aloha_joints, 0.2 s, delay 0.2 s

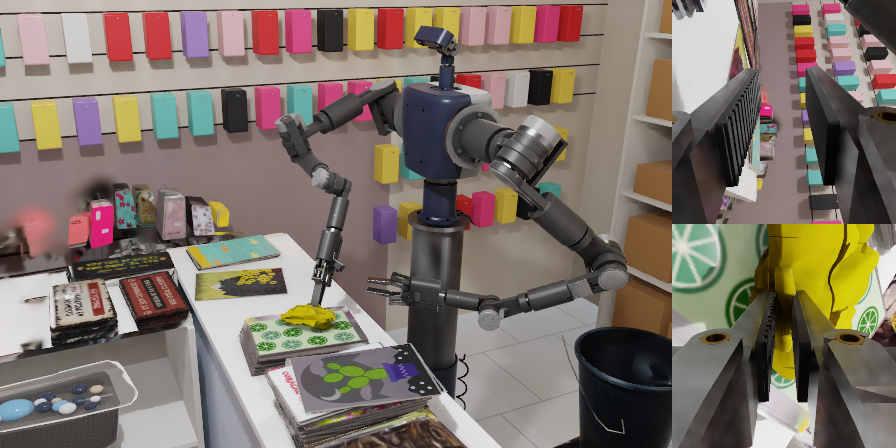R joints -22 101 0 -77 41 61 -43, 448 155 112, 41 45 -79, 53 59 61, 9. L joints -41 -78 121 -111 -165 29 93, 263 110 112, 81 -59 5, -4 3 100, 24. Camera 948 1676 922, -32 -88 -34, -94 34 0
[-0.710, -1.355, 2.113, -1.934, -2.887, 0.511, 1.620, 0.32, -0.389, 1.762, -0.005, -1.346, 0.715, 1.072, -0.744, 0.11]

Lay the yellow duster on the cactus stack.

[-0.710, -1.355, 2.113, -1.934, -2.887, 0.511, 1.620, 0.35, -0.389, 1.762, -0.005, -1.346, 0.715, 1.072, -0.744, 0.32]
